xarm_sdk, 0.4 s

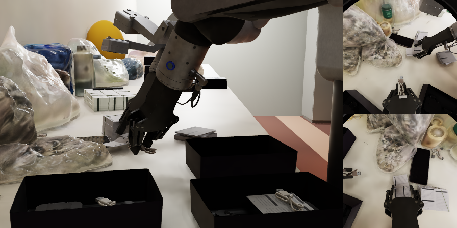R 444 -143 37, 50 17 -85, 33 -94 0, 58. L 433 46 56, 29 -46 -84, -85 -53 0, 18. Camera 497 713 228, -17 -97 -18, -99 17 0
right.set_servo_cartesian([444.1, -142.9, 36.8, 179.9, -31.7, 19.3])
right.set_gripper_position(694)
left.set_servo_cartesian([432.9, 45.7, 56.2, 179.7, -33.2, -57.6])
left.set_gripper_position(222)

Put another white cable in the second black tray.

right.set_servo_cartesian([449.1, -141.4, 72.8, 179.9, -33.0, 19.4])
right.set_gripper_position(659)
left.set_servo_cartesian([318.6, 56.8, 95.5, 180.2, -37.4, -70.7])
left.set_gripper_position(0)
